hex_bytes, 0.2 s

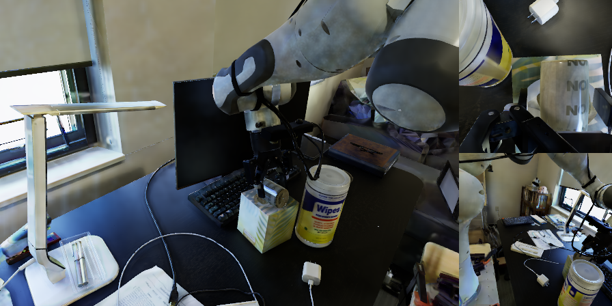R 148 462 643, 23 91 -36, -84 1 -54, 72. Camera 616, 3 48 88, 100 -7 0

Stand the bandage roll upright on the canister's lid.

8017F08118057FC806A42
